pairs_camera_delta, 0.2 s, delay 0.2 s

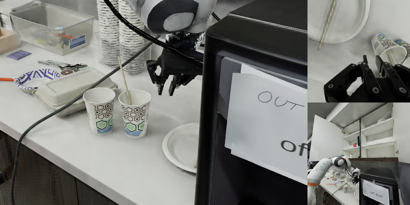R 32 -32 1041, -19 68 71, -97 -5 -22, 26. Camera 636, 0 -87 -50

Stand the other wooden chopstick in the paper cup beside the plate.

position x=+87 y=+35 z=+6 rotation rx=-23.6 ry=+16.6 rz=+5.5 grip=-1
